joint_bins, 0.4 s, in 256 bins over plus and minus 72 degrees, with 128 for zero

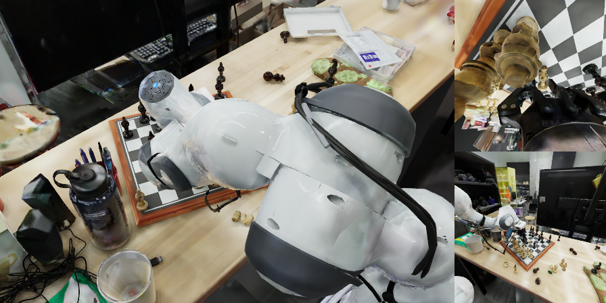R joints -91 -36 99 -135 19 149 59, 551 6 51, 20 -38 -90, 87 48 -1, 40. Camera -16 432 798, 49 -46 -74, -69 -73 0

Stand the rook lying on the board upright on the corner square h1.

125 127 132 128 129 130 128 115
